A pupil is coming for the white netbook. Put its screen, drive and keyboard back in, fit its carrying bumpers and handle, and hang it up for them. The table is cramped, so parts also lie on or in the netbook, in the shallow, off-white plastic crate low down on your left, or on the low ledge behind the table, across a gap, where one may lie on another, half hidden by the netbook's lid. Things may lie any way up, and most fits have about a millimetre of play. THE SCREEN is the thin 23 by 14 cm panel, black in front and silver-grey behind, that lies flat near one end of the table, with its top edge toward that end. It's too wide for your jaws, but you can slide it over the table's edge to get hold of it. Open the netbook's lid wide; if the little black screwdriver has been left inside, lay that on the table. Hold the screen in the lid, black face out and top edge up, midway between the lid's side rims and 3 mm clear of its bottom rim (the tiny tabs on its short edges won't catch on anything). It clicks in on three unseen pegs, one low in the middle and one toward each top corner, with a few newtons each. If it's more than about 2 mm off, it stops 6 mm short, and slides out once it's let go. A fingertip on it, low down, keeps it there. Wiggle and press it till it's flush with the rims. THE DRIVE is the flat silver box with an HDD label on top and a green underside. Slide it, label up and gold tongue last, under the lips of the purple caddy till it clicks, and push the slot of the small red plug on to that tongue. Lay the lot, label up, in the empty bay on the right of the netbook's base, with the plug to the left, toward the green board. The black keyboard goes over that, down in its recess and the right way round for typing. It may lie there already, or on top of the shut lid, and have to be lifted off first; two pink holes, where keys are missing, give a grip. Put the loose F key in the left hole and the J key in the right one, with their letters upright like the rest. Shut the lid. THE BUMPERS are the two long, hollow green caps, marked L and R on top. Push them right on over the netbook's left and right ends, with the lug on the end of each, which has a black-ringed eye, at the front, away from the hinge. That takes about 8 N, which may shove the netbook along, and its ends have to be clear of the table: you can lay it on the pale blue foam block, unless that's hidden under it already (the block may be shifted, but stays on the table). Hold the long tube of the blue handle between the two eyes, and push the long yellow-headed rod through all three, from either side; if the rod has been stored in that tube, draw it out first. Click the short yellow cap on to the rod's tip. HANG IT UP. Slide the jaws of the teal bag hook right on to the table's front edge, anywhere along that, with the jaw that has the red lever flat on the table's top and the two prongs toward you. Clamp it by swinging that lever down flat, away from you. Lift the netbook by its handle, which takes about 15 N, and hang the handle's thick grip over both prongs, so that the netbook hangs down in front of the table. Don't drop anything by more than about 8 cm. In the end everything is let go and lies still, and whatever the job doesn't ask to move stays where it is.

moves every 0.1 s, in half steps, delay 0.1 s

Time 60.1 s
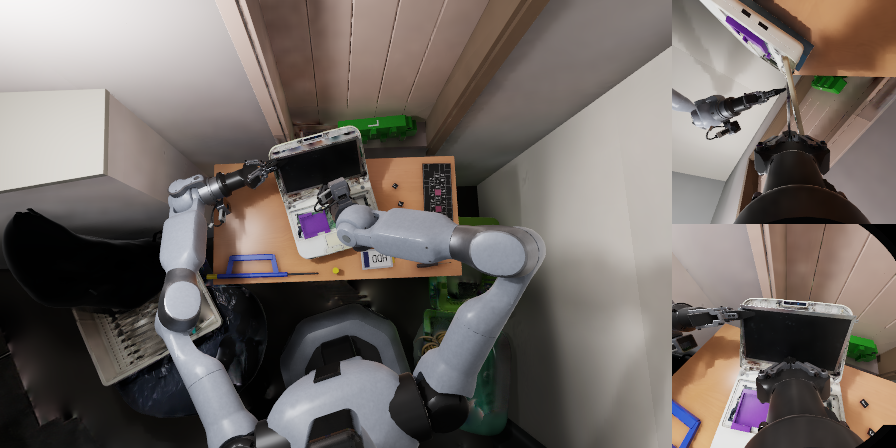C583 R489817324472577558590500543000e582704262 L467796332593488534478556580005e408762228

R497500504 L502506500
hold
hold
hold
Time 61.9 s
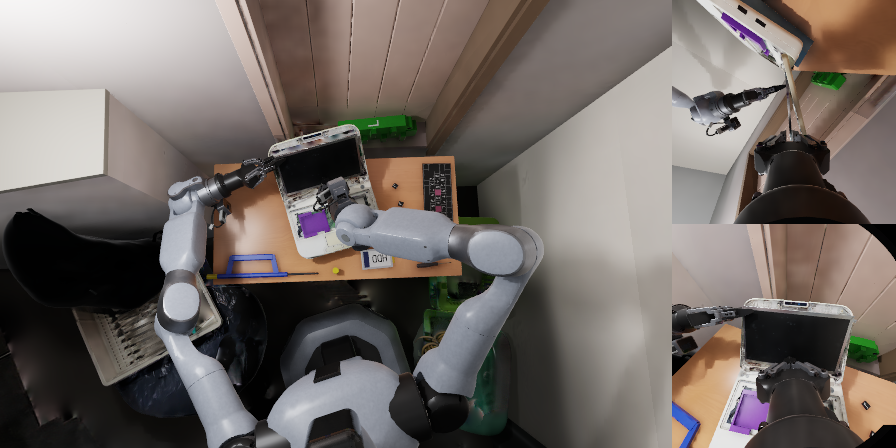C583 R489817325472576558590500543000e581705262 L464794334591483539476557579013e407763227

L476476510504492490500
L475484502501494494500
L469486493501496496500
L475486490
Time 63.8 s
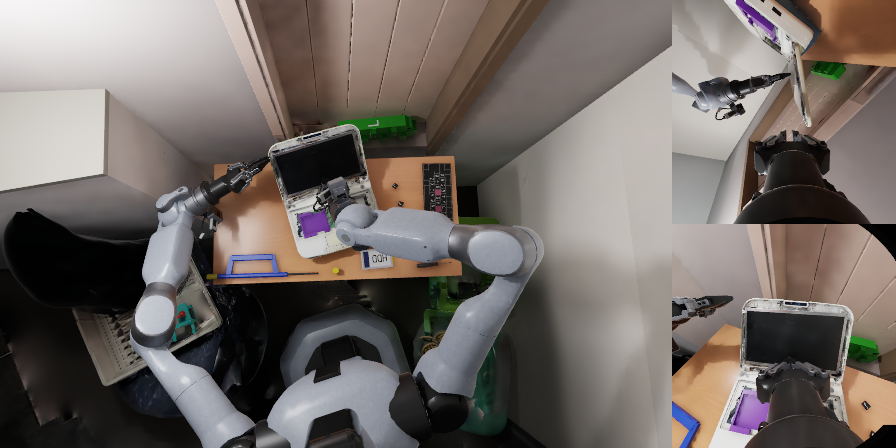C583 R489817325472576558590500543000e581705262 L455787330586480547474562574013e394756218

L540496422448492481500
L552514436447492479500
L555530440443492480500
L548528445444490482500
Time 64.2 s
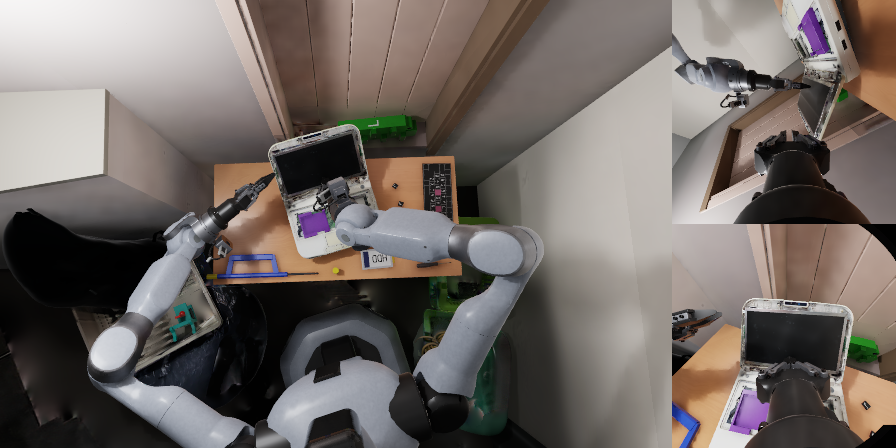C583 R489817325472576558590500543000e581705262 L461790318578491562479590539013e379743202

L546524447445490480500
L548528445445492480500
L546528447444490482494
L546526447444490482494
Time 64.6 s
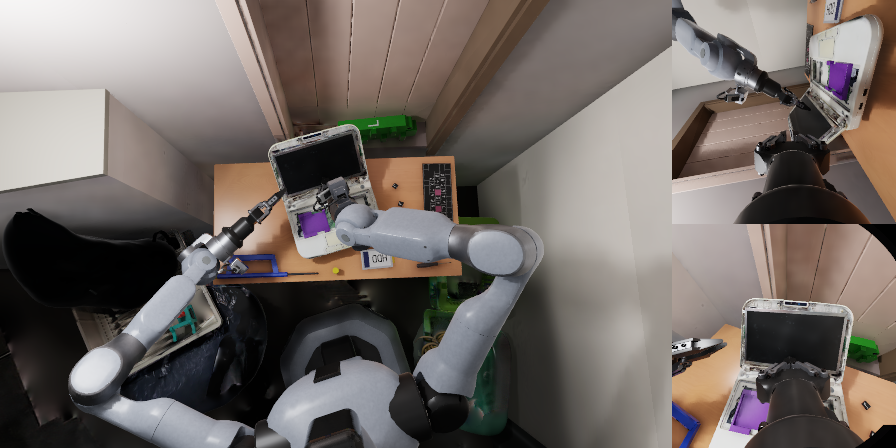C583 R489817325472576558590500543000e581705262 L467795310572506569489599503012e375739194

L546524447447490481500
L543524451447488481500
L542524455446488483496
L544520459448490483500
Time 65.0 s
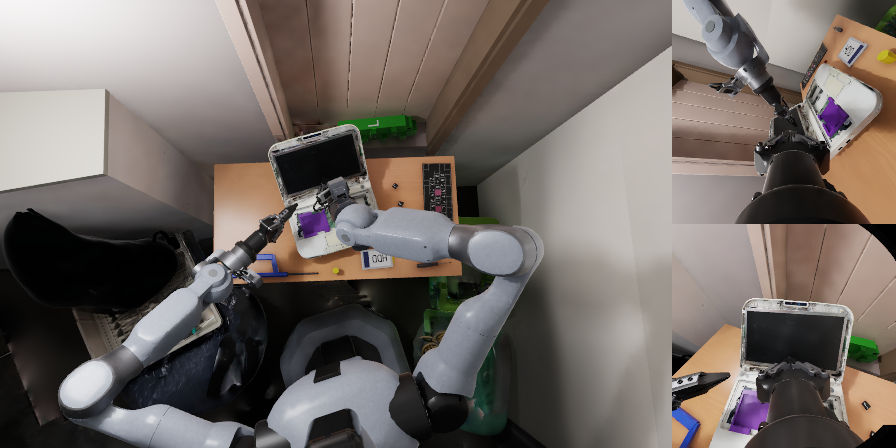C583 R489817325472576558590500543000e581705262 L474801301567525570504593463002e373735190

L541522460448490483500
L541524462446490483500
L544522459446490483500
L542522456448488483500
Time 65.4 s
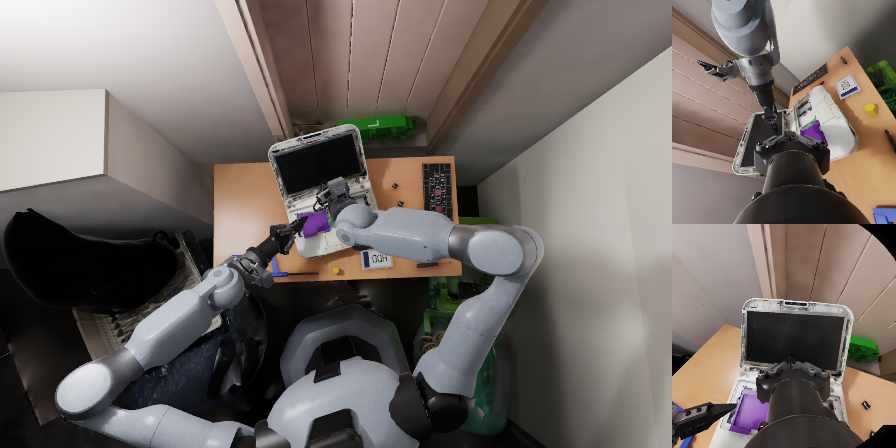C583 R489817325472576558590500543000e581705262 L482808293565546561522565427000e374733191

L543524451448490483500
L544524445446490483500
L542524446446488483500
L544526445446488483500
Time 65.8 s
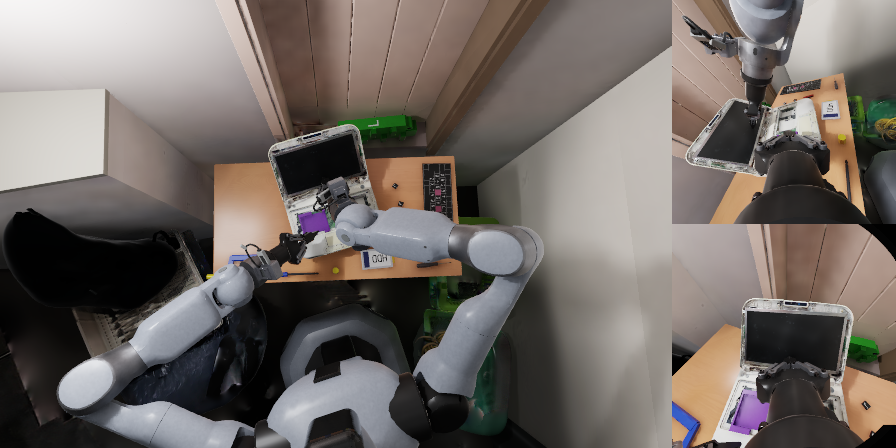C583 R489817325472576558590500543000e581705262 L489812284566557548535533413000e375733194

L531554463454492486500
L515578482462494487500
L501568494479494494500e507540519
L498544498492498499500e503530507
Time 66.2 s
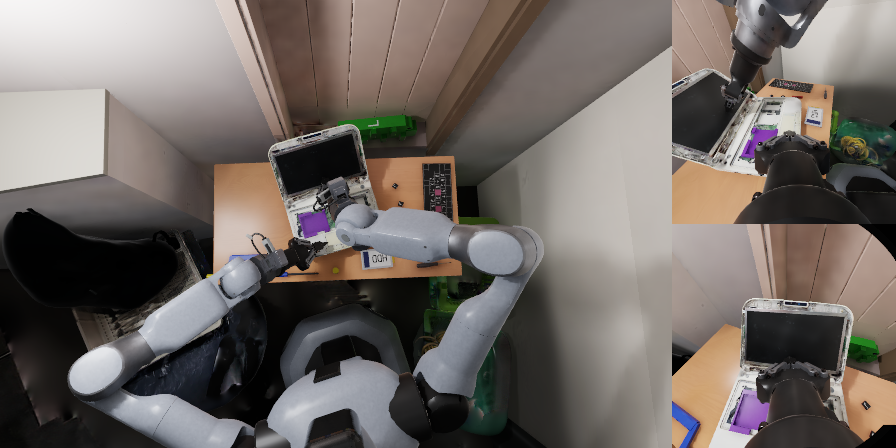C583 R489817325472576558590500543000e581705262 L494824278569563534543501410000e378737199

L503520496
L500516498
L501516496
L499518496
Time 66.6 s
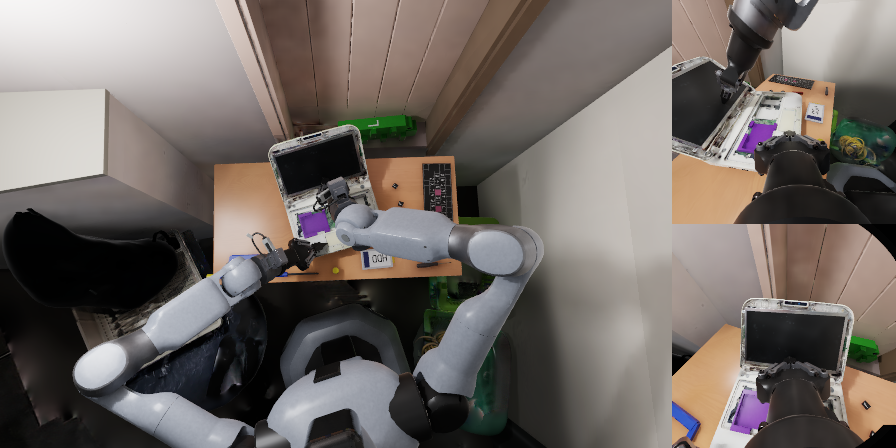C583 R489817324472576558590500543000e581705262 L494826278570563534543501410000e378740200

L499518496
L499518496
L501514496
L501510494
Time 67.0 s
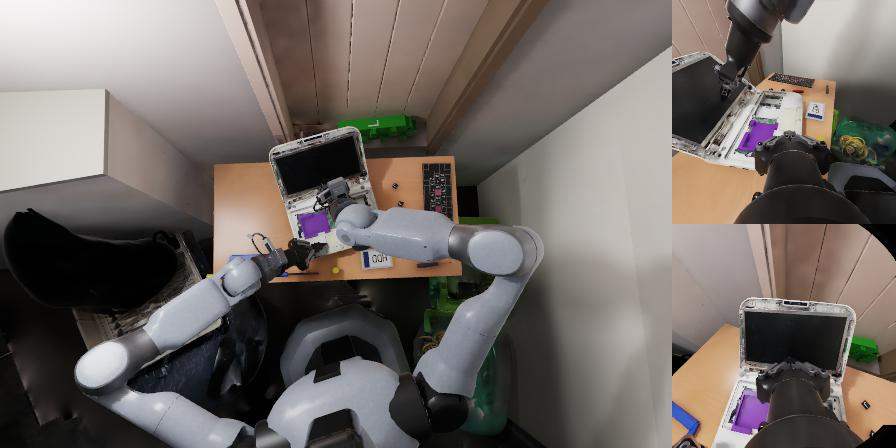C583 R489817324472577558590500543000e581705262 L493828278570563534543501410000e378741200

L499508496
L499508496
L499508496
L499508496
L501508496
L501506496
L501506496
L499508496
L497512493
L497514493
R500500502 L495516493
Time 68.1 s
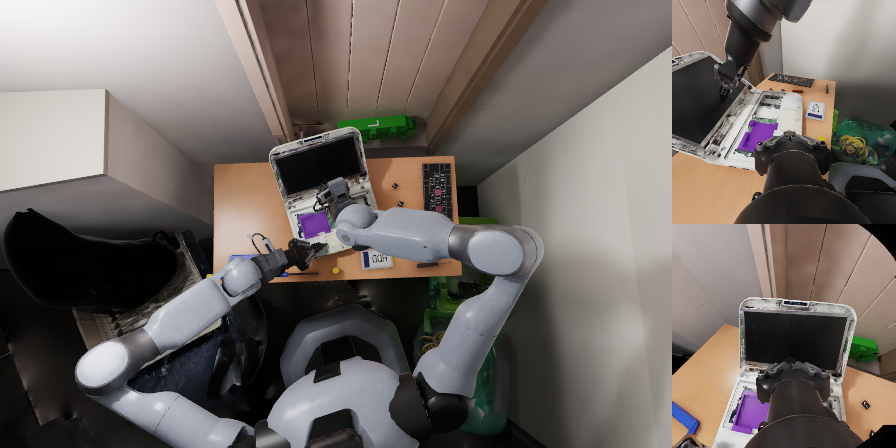C583 R489817324472577558590500543000e581705262 L493829278570562534543501410000e378741200

R500502502 L495516493
L495516493
R499502504 L495516493
R499504504 L495516493
R499504504 L495516493
R499502504 L495516493
L495516493
L495516493
L495516493
L495516493
L495516493
L495516493
R502496498 L495516493
R503490492 L495516493
R514472500 L495516493
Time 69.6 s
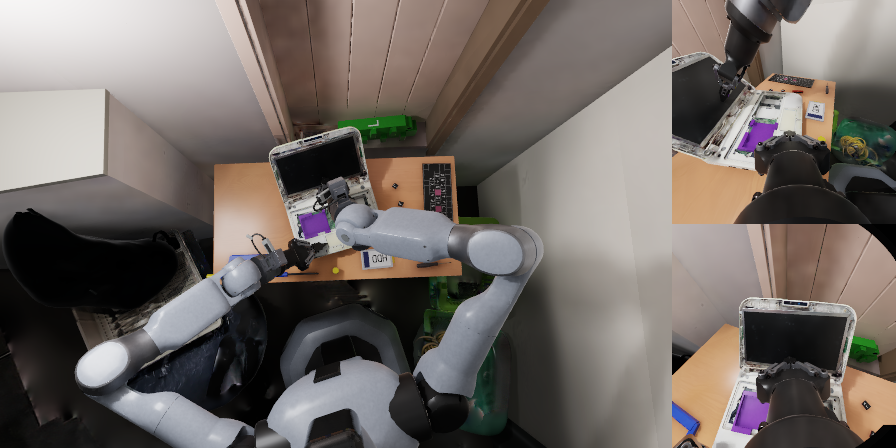C583 R489817324472576558590500543000e581704262 L494829278571562534543501409000e378741200

R525460510 L495516493
R531452534 L495516493
R532452548502498502500 L495516493
R535452559e538500480 L495516493
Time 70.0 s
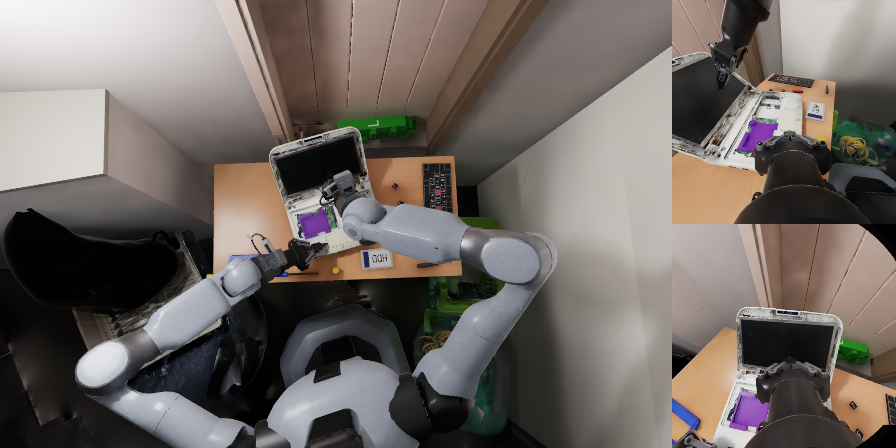C583 R493810328472577558590500544000e586702259 L494829278571562534543501409000e378741200

R537454557 L495516493
R523468545 L495516493
R512480537 L495516493
R503498517 L495516493
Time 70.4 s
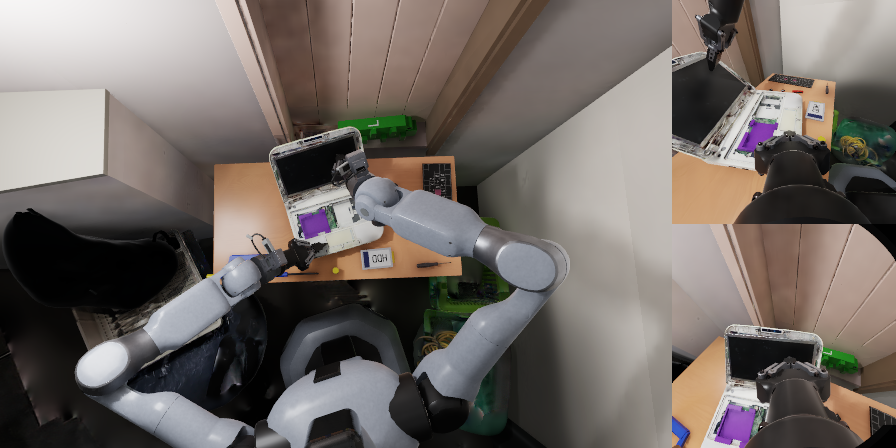C583 R499803338471576558590500544000e591702256 L494829278571562534543501409000e378741200

R500504510 L495516493
R498506502 L495516493
L495516493
L495516493
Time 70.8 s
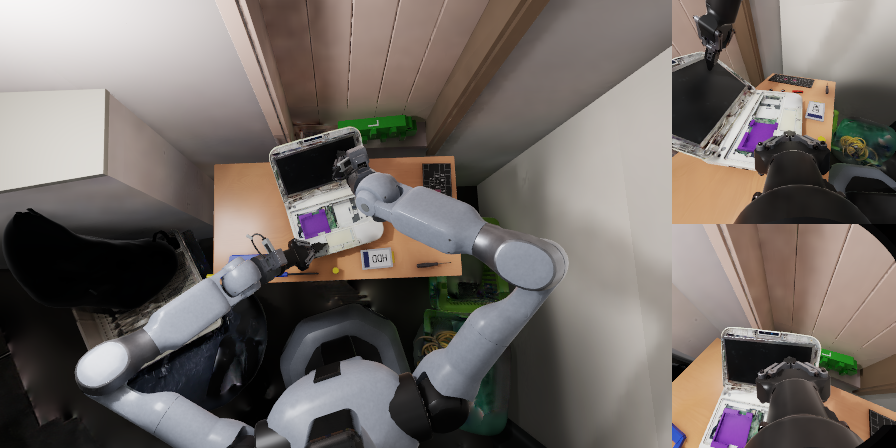C583 R499803340471576558590500544000e591702256 L494829278571562534543501409000e378741200

L495516493
L495516493
L495516493
L495516493
L495516493
L495516493
R498502502 L495516493
R498504502 L495516493
R499504504 L495516493
R499502504 L495516493
R499502504 L495516493
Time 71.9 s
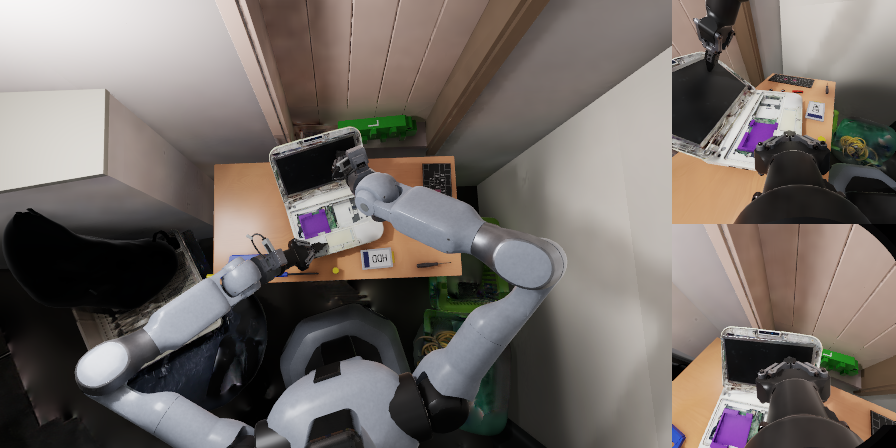C583 R499804340471576558590500544000e590702257 L494829278571562534543501409000e378741200

R500500500 L495516493
L495516493
L495516493
R502498498 L495516493
R503496496 L495516493
R503496496 L495516493
R504498499 L495516493
R504504501 L495516493
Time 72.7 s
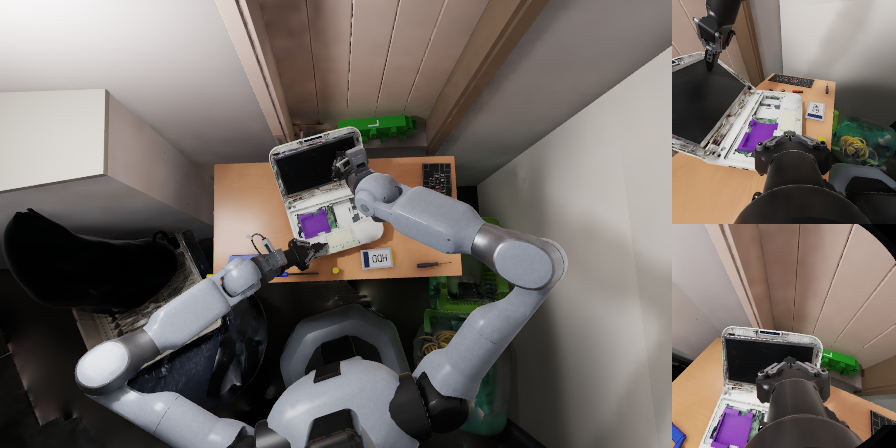C583 R499803340471576558590500545000e591702257 L494829278571562534543501409000e378741200

R503506505 L495516493
R503508505 L495516493
R501508504 L495516493
R503506505 L495516493
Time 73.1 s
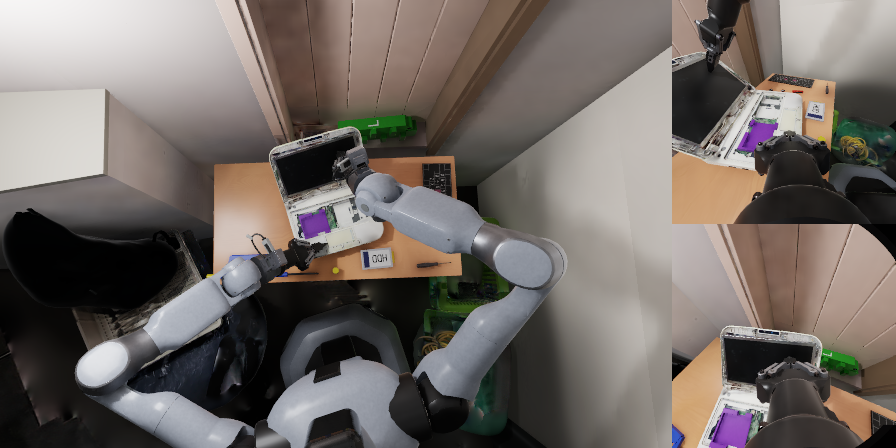C583 R499804340471576558589500545000e591703257 L494829278571562534543501409000e378741200

R506504503 L495516493
R508504499 L493516493
R508502499 L493516493
R511502498 L493516493
R508502499 L493516493
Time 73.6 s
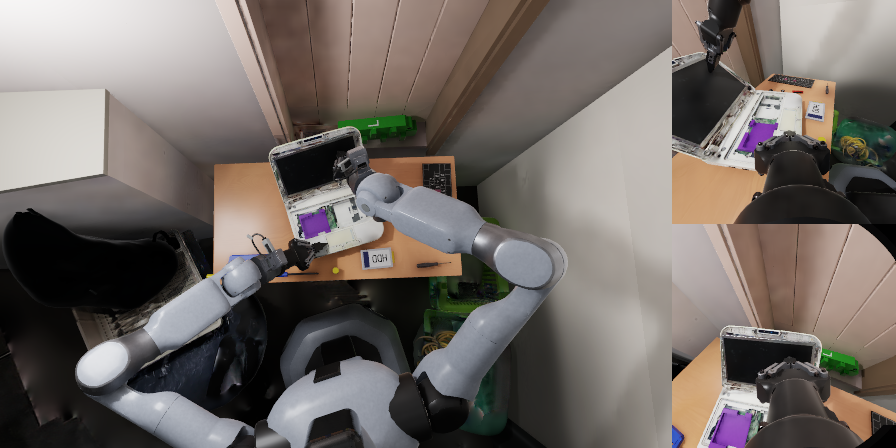C583 R499804340471576558589500545000e591703257 L494829278571562534543501409000e378741200

R506504499 L493516493
R506504499 L493516493
R506504499 L493516493
R506504499 L493516493
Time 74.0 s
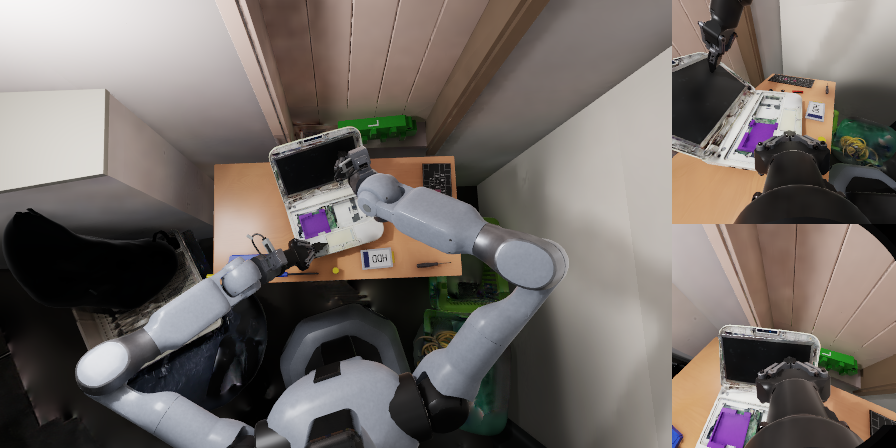C583 R500805340471576558590500545000e592703256 L494829278571562534543501409000e378741200

R504504501 L493516493
R504504501 L493516493
R504502501 L493516493
R504502501 L493516493
R504502501 L493516493
R500500500 L493516493
L493516493
L493516493
L493516493
L493516493
L493516493
L493516493
L493516493
L493516493
L493516493
L493516493
L493516493
R503492496 L493516493
R505484493 L493516493
R507464515 L493516493
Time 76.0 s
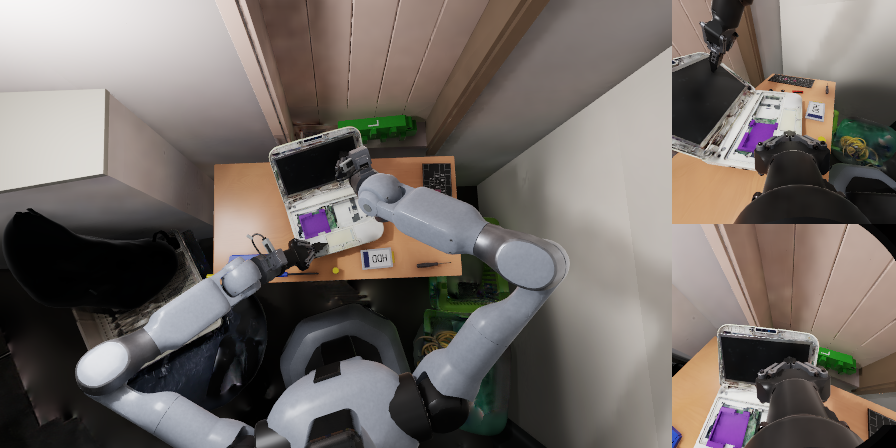C583 R501804340471576558590500544000e592702256 L494829278571562534543501409000e378741200

R510452538 L493516493
R510444559 L493516493
R506448558 L493516493
R499476540 L493516493
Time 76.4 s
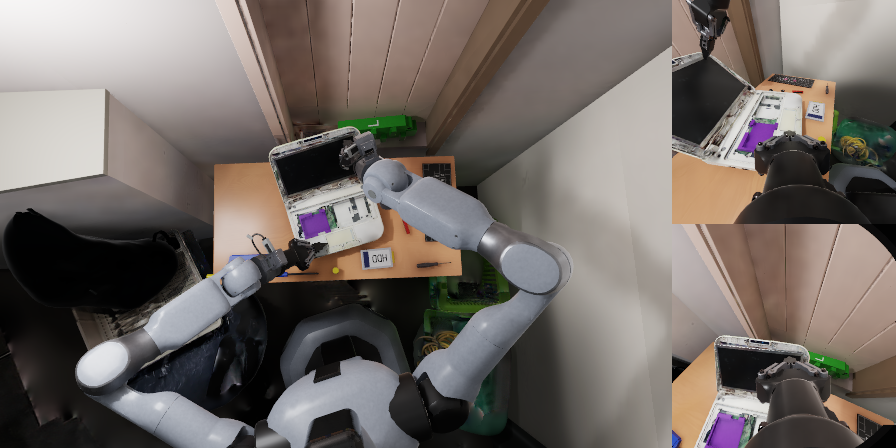C583 R504796348472577558590500544000e592701255 L494829278571562534543501409000e378741200

R493498527 L493516493
R493510507 L493516493
R496504499 L493516493
R497500495 L493516493
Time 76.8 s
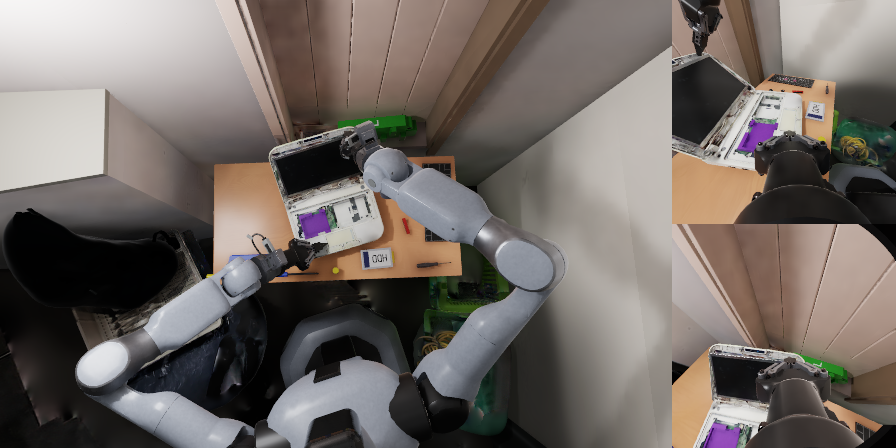C583 R504796351472576558590500544000e590701256 L494829278571562534543501409000e378741200

R497502493 L493516493
R499502496e494490497 L493516493
R499502496e494490497 L493516493
R495502493 L493516493
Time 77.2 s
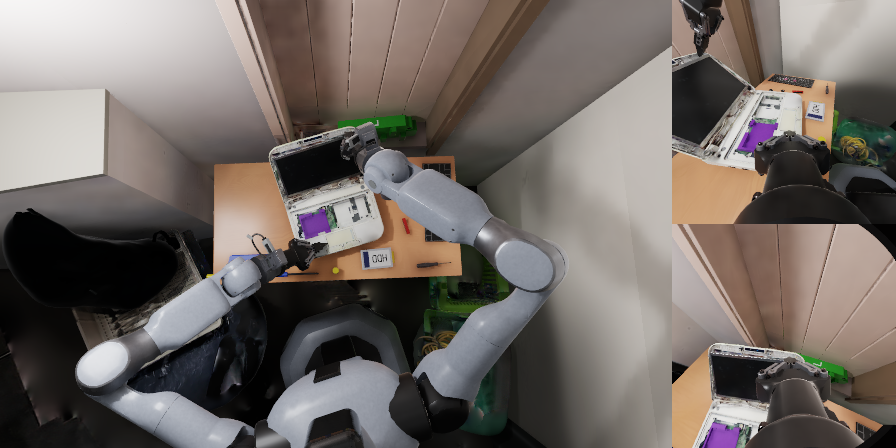C583 R504796351472576558590500544000e590701256 L494829278571562534543501409000e378741200

R495504493 L493516493
R497502493 L493516493
R497502493 L493516493
R497500495 L493516493
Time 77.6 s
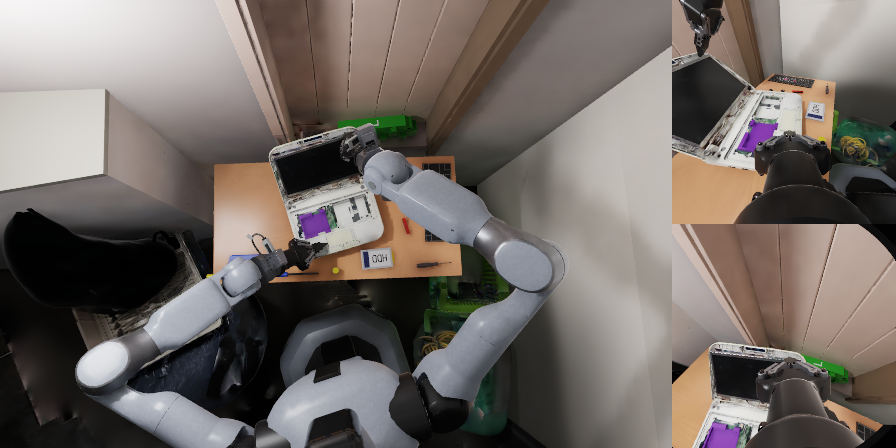C583 R504797351471576558590500544000e590700256 L494829278571562534542501409000e378741200

L493516493
L493516493
L493516493
L493516493
L493516493
R501494494 L493516493
R506488491 L493516493
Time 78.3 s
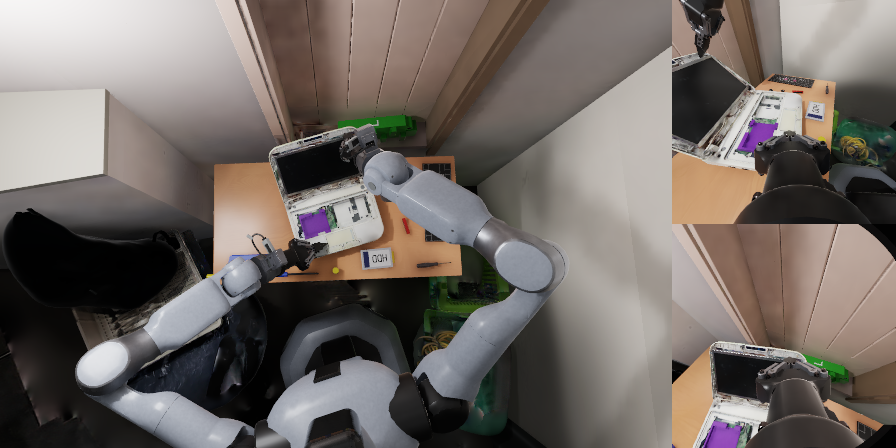C583 R504797350471576558590500544000e590700255 L494829278571562534542501409000e378741200

R488490476 L493516493
R472498465 L493516493
R447510454 L493516493
R438518457 L493516493
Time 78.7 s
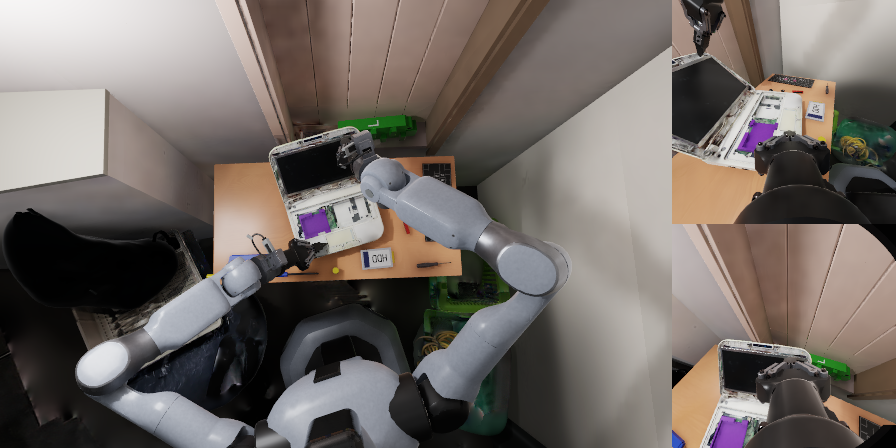C583 R500795345471576559590500544000e590699255 L494829278571562534542501409000e378741200

R437524455 L493516493
R439526455 L493516493
R452522470 L493516493
R468522484e485518518 L493516493
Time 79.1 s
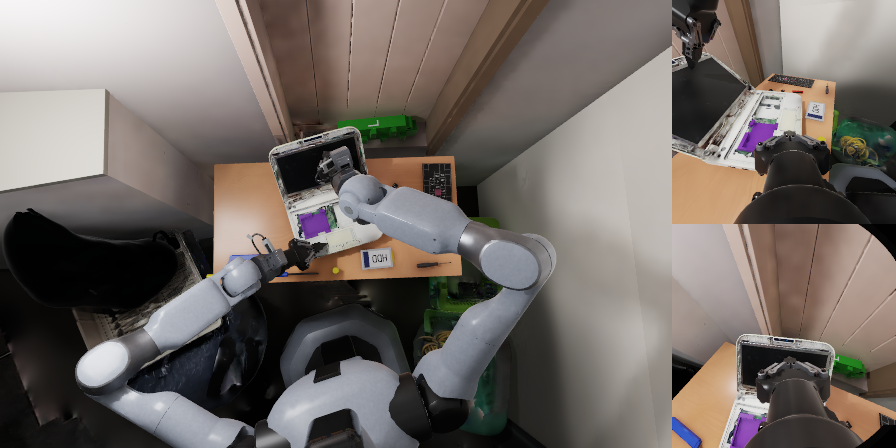C583 R487800336471576558589500545000e583699258 L494829278571562534542501409000e378741200

R488516500e498522514 L493516493
R493510505 L493516493
R499502506 L493516493
L493516493
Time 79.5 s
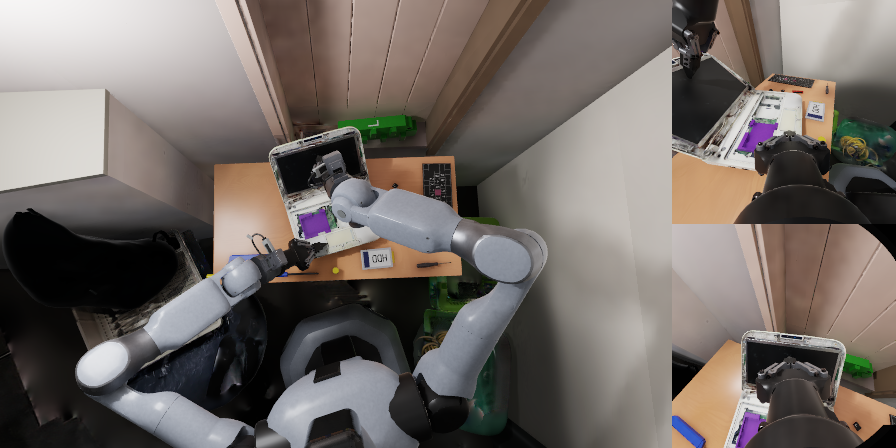C583 R485802336471576558590500545000e581701260 L494829278571562534542501409000e378741200

L493516493
L493516493
L493516493
L493516493
L493516493
L493516493
R499502504 L493516493
R499506506 L493516493
R497506504 L493516493
R498506502 L493516493
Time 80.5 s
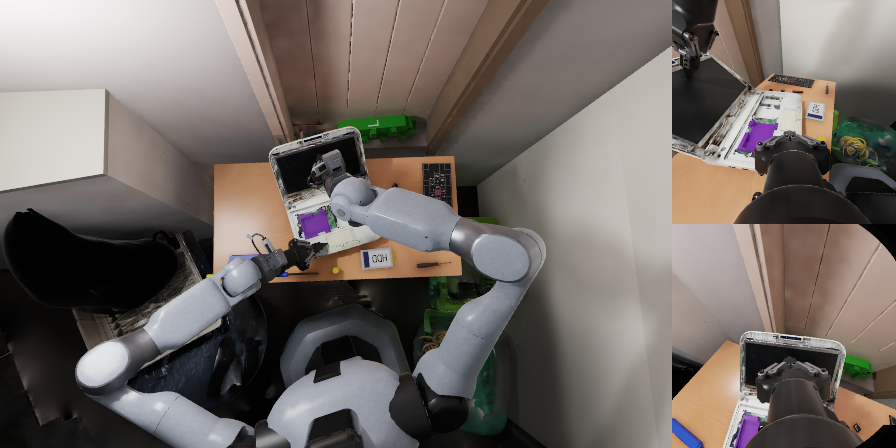C583 R485802337471576558590500544000e580701261 L494829278571562534542501409000e378741200

R498506502 L493516493
R497506504 L493516493
R497506504e507514505 L493516493
R497506504e507516507 L493516493
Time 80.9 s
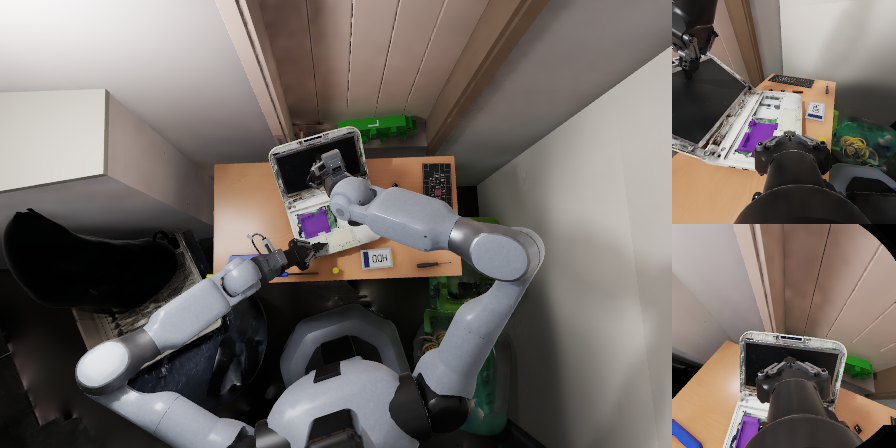C583 R485803338471576559589500545000e580702261 L494829278571562534542501409000e378741200

R500508502 L493516493
R502506502 L493516493
R502506502 L493516493
R501508504 L493516493
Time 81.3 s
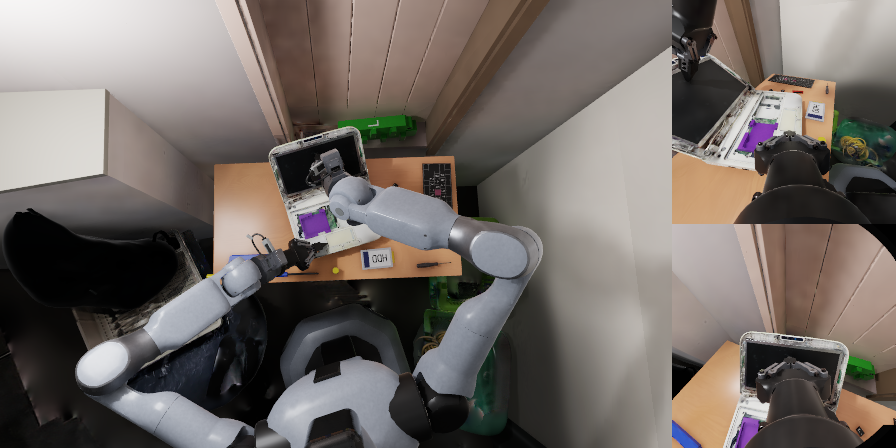C583 R484804338471576558590500545000e581704262 L494828278571562534542501409000e378741200

R501508504 L493516493
R500500500 L493516493
L493518493
L493518493
L493516493
L493516493
R503494494 L493516493
R506486489 L493516493
R516478464 L493516493
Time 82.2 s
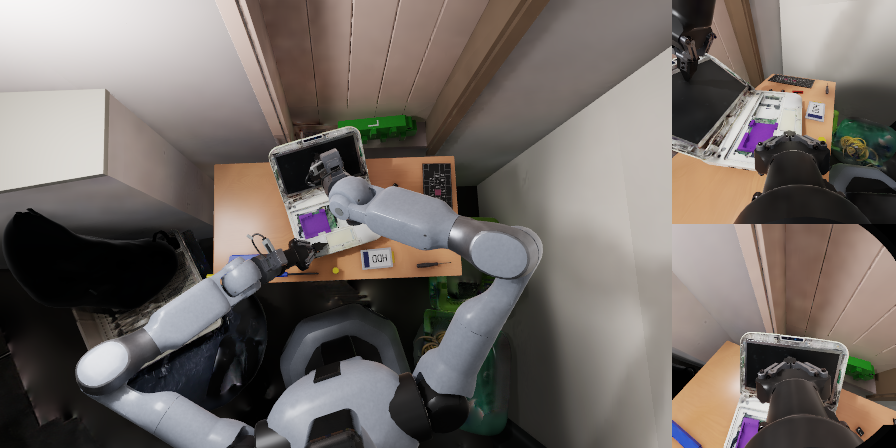C583 R485802337471576559590500544000e582703261 L494829278571562534542501409000e378741200

R527474440 L493516493
R529482428 L493516493
R527492427e555506475 L493516493
R520500445e543512483 L493516493
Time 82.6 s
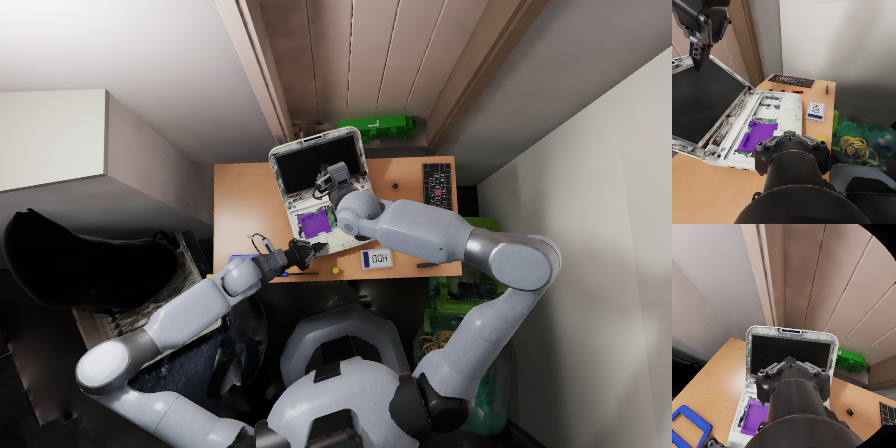C583 R490798327471576559590500544000e588701257 L494829278571562534542501409000e378741200

R508498463 L493516493
R505498483 L493516493
R503498492 L493516493
L493516493
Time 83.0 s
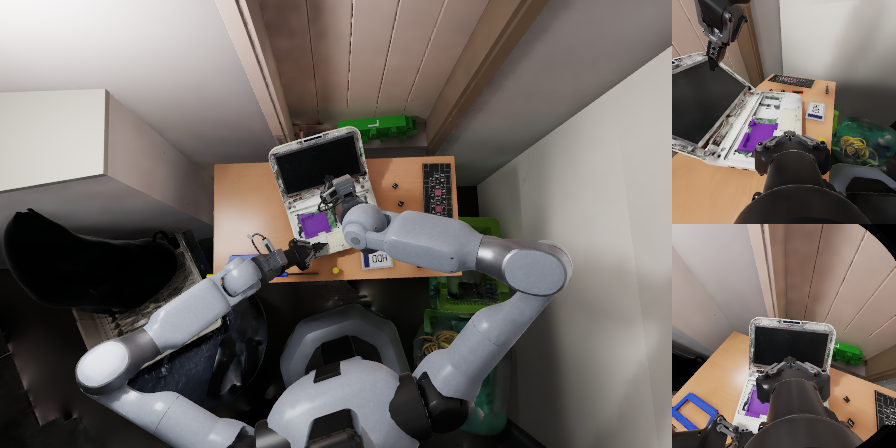C583 R491798321471576558590500544000e593702255 L494829278571562534542501409000e378741200

L493516493
L493516493
L493516493
L493516493
L493516493
L493516493
L493516493
L493516493
L493516493
L493516493
R487502506 L493516493
R476504512 L493516493
R450506522498498500500 L493516493
R432508531 L493516493
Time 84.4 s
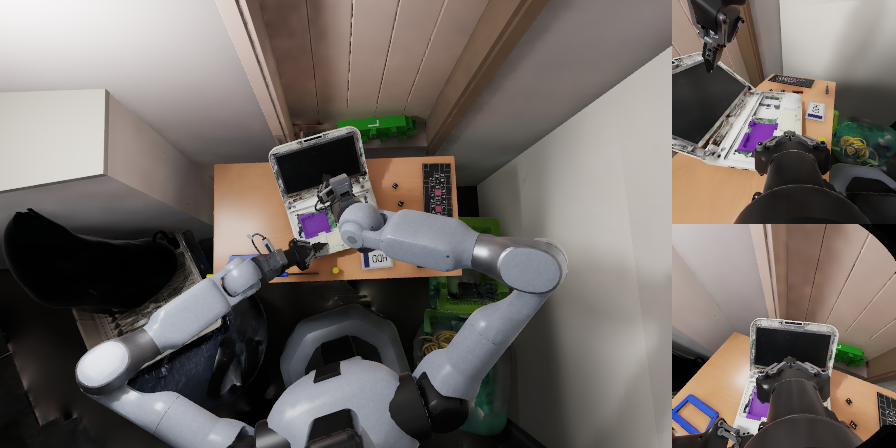C583 R487799323471576558589500545000e588702258 L494829278571562534542501409000e378741200

R423506535 L493516493
R423508535e434526539 L493516493
R440510530e454532533 L493516493
R461514524 L493516493
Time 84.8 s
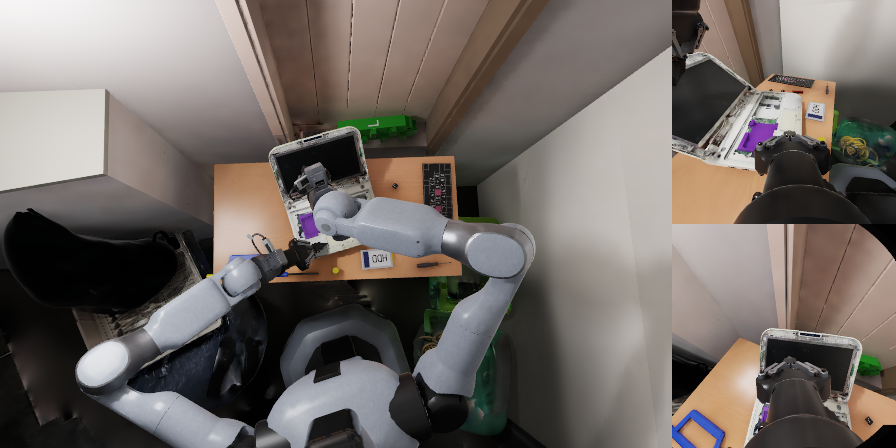C583 R474800329471576558589500545000e577704263 L494829278571562534542501409000e378741200

R481512517 L493516493
R488508508 L493516493
R493504503 L493516493
R496500501e503512505 L493516493
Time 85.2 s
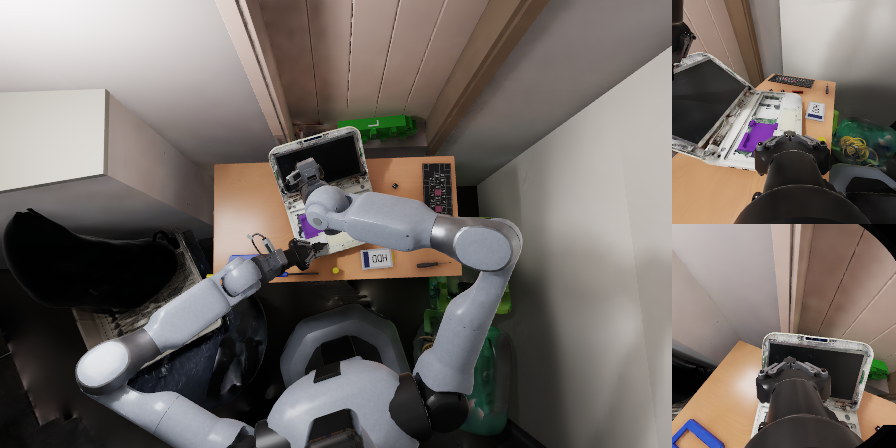C583 R471802332471576558589500545000e573707266 L494829278571562534542501409000e378741200

Re503512505 L493516493
L493516493
L493516493
L493516493
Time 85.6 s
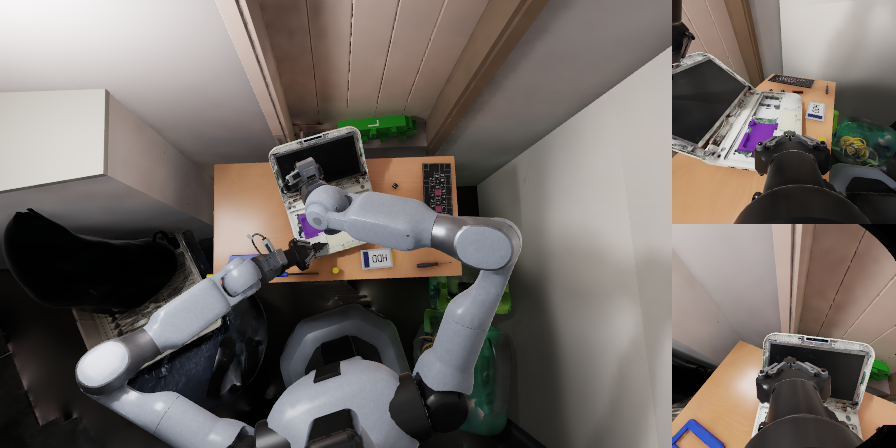C583 R471802332471576558589500545000e574708266 L494829278571562534542501409000e378741200

L493516493
L493516493
R498504502 L493516493
R497508504 L493516493
R497506504 L493516493
R497504504 L493516493
R497504504 L493516493
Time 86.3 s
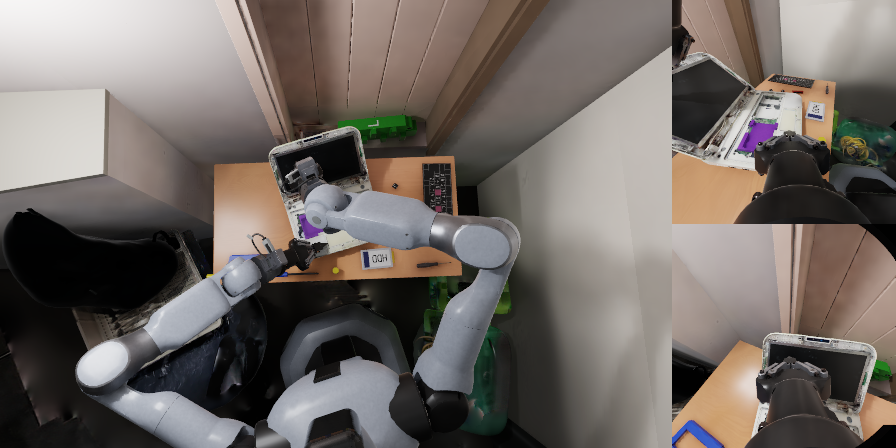C583 R470803332471576557589500545000e573709267 L494829278571562534542501409000e378741200

R498506502e503518507 L493516493
R498506502e505520507 L493516493
R501504504 L493516493
R501502506 L493516493
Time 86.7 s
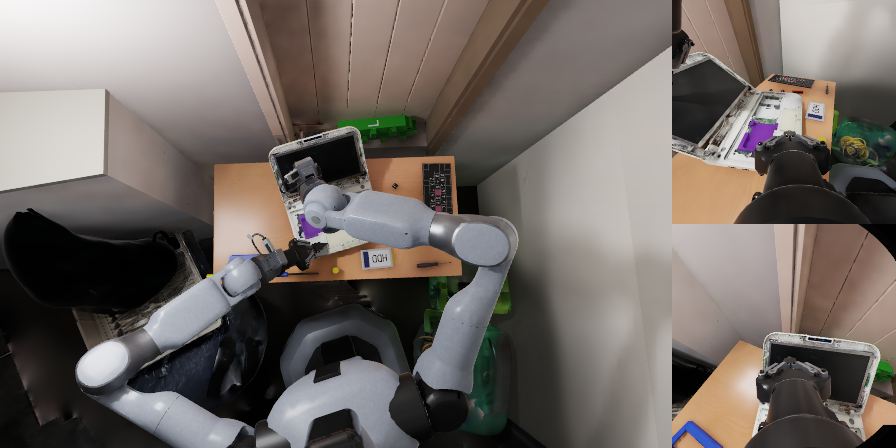C583 R470804332470577557589500546000e573711268 L494829278571562534542501409000e378741200

R501504506 L493516493
R501504506 L493516493
R501506508 L493516493
R501506508 L493516493
R500500500 L493516493
L491518490
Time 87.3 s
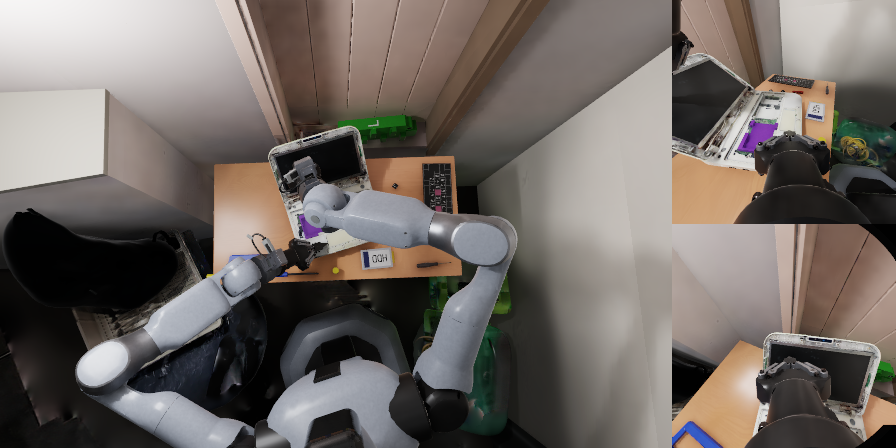C583 R469804333470577557589500546000e573711268 L494828278571562534542501409000e378741200

L491518490
L493516493
L493516493
R503492494 L493516493
R508482487 L493516493
R546474469 L493516493
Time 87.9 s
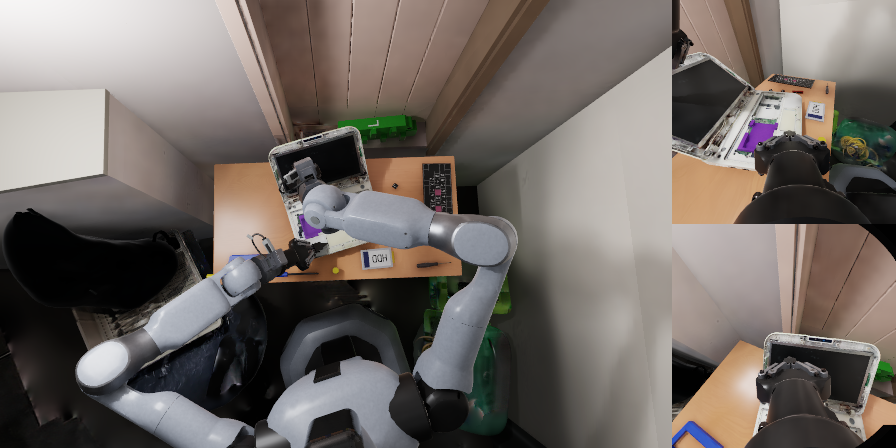C583 R470803332471576557589500545000e577710266 L494829278571562534542501409000e378741200

R583470455 L493516493
R595482453 L493516493
R587490456e597514458 L493516493
R562496468e568518469 L493516493
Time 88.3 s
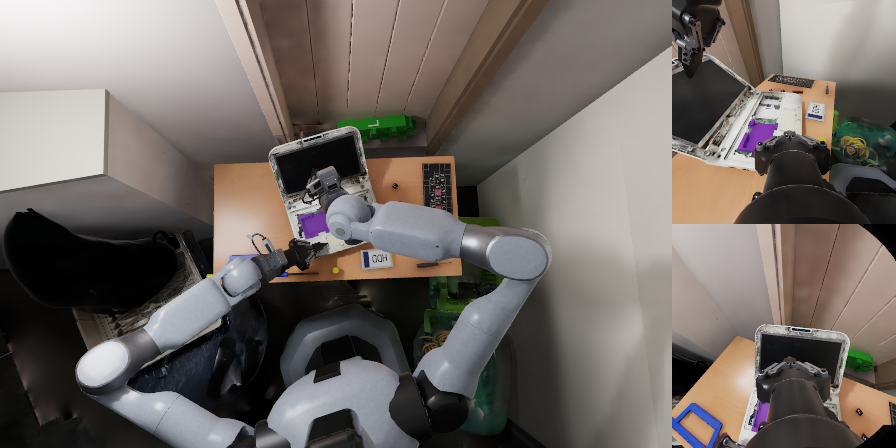C583 R485799325471576558589500545000e589709261 L494829278571562534542501409000e378741200

R536496478 L493516493
R514496488 L493516493
R509500497 L493516493
L493516493
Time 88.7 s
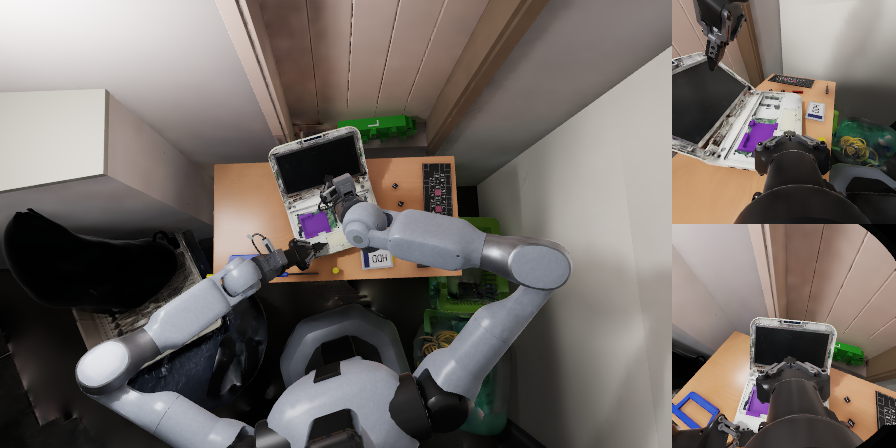C583 R491798321470576557589501545000e598711257 L494829278571562534542501409000e378741200

L493516493
L493516493
L493516493
L493516493
L493516493
L493516493
L493516493
L493516493
L493516493
L493516493
R507494495500490498500 L495494493
R514490490499480496500 L497474495498500502500
R541512477497466495514 L486446508501504504514
